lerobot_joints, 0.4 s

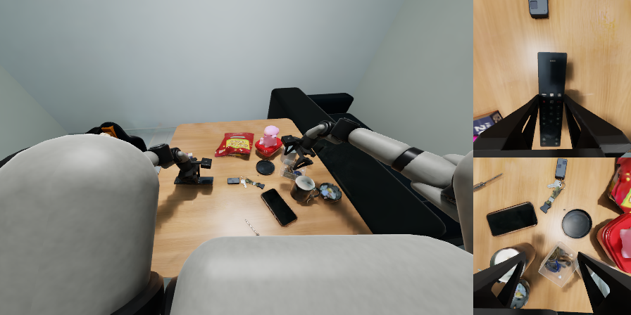R joints -31 52 -32 -101 -7 11 -79, 518 -180 135, -7 41 -91, 98 18 0, 88. L joints -28 58 -42 -100 -10 17 -64, 483 245 50, -1 -26 -97, -100 0 1, 43. Torso joints 629. Base. Camera 67 60 615, 70 0 -71, -1 -100 -1
{"right_j1.pos": -30.8, "right_j2.pos": 51.5, "right_j3.pos": -32.5, "right_j4.pos": -100.6, "right_j5.pos": -7.3, "right_j6.pos": 10.8, "right_j7.pos": -78.7, "right_grip.pos": 98, "left_j1.pos": -28.0, "left_j2.pos": 58.2, "left_j3.pos": -41.9, "left_j4.pos": -99.6, "left_j5.pos": -10.0, "left_j6.pos": 17.2, "left_j7.pos": -64.3, "left_grip.pos": 47, "t1.pos": 629.4, "forward.pos": 0.0, "left.pos": 0.0, "turn_left.pos": 0.0}

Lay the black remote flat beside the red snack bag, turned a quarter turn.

{"right_j1.pos": -30.8, "right_j2.pos": 51.5, "right_j3.pos": -32.5, "right_j4.pos": -100.6, "right_j5.pos": -7.3, "right_j6.pos": 10.8, "right_j7.pos": -78.7, "right_grip.pos": 100, "left_j1.pos": -27.9, "left_j2.pos": 49.6, "left_j3.pos": -41.1, "left_j4.pos": -102.6, "left_j5.pos": -3.3, "left_j6.pos": 46.0, "left_j7.pos": -54.7, "left_grip.pos": 0, "t1.pos": 629.4, "forward.pos": 0.0, "left.pos": 0.0, "turn_left.pos": 0.0}
